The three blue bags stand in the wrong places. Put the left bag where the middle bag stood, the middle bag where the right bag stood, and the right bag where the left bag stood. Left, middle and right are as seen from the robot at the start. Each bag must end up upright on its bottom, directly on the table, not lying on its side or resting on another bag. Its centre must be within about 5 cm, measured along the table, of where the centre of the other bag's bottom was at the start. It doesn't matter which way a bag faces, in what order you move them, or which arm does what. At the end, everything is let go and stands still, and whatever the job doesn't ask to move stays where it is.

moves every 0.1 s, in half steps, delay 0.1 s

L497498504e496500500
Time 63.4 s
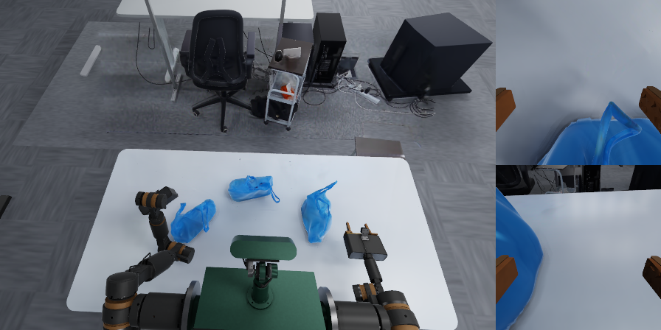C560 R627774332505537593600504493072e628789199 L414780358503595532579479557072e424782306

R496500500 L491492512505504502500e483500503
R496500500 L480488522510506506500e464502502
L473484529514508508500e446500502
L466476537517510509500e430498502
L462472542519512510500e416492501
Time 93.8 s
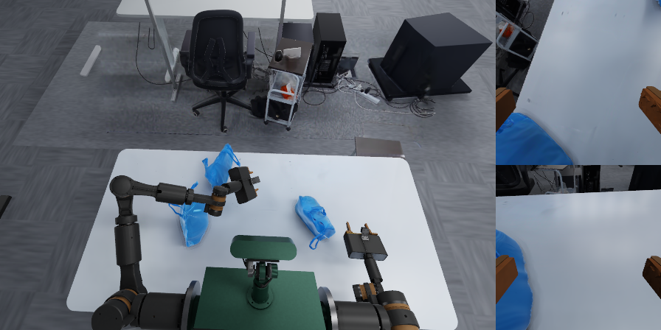C560 R627774332505537593600504493072e628789200 L515756375543576550531539413071e409683334

L397484571477444476500
L396486572477444479500e445486483
L397484573478446478500e453480481
L394486577484456484500
L396488576486468487500
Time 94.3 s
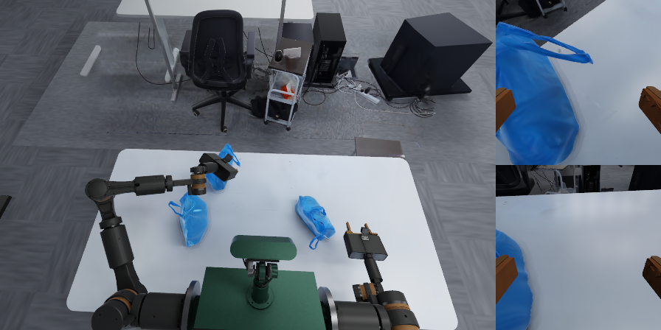C560 R627774332505537593600504493072e628789200 L486753394532580552578509438071e391683331

L421502560492482493500
L442512548498490497500
L471518525
L493522508
L501514502
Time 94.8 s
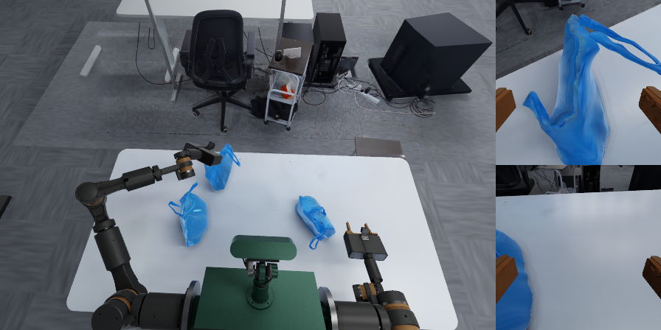C560 R627774332505537593600504493072e628789200 L468753408528581552588500452071e383686329

Le504492500
Le503490498
hold
hold
hold
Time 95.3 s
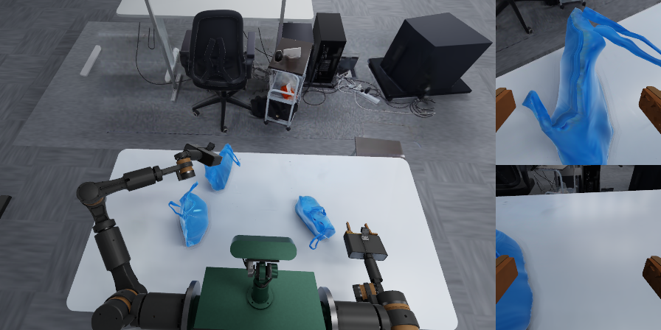C560 R627774332505537593600504493072e628789200 L467755409528581552588500453071e384687329

hold
L501516502
L505534504
L507556508
L509574511498502501500
L507566508
L506550506
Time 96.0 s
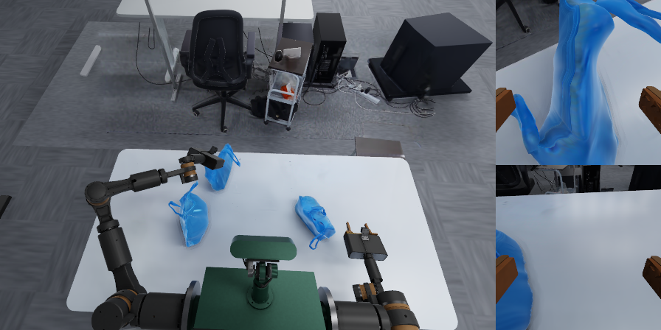C560 R627774332505537593600504493072e628789200 L469767411529581552588500452071e386692331

L505536504
L502524503
L500512500500500500460e503496501
L499502498500500500460e502490499
L497500502500500500460
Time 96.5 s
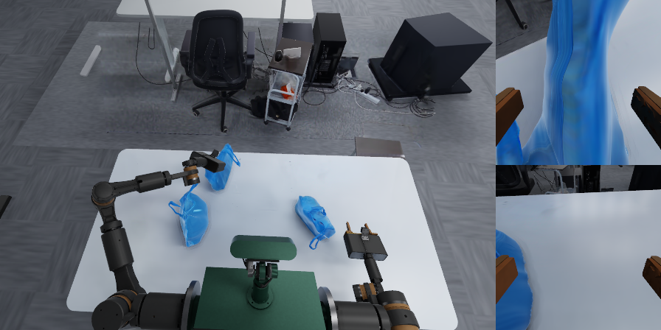C560 R627774332505537593600504493072e628789200 L469775412528581551588500452057e387696333

L501500502500500500460
L500500500500500500460
L500500500500500500463
L500500500500500500463
L500500500500500500463
